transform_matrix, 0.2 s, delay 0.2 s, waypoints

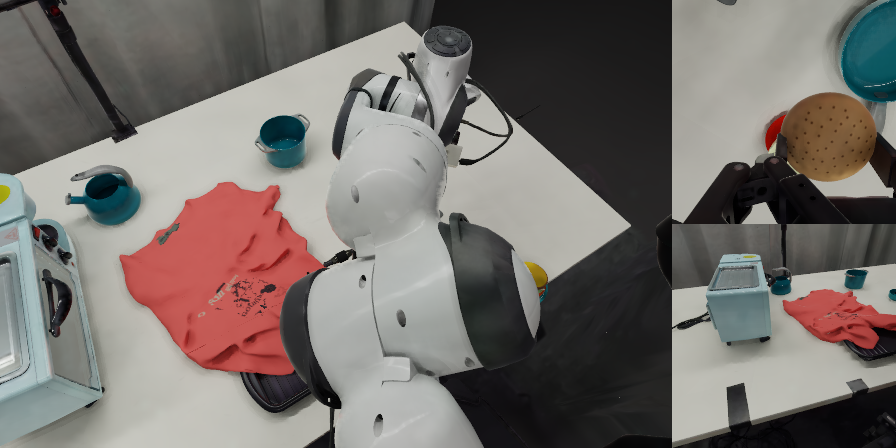R 555 -540 141, 12 -20 -97, 86 51 0, 62. Camera 209 11 871, 38 -34 -86, -66 -75 0
matrix: -0.496 0.860 0.118 0.555 0.838 0.510 -0.196 -0.540 -0.229 0.002 -0.973 0.141; gripper: 0.062

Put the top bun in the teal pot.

matrix: -0.725 0.607 0.327 0.726 0.554 0.795 -0.247 -0.460 -0.410 0.002 -0.912 0.129; gripper: 0.049
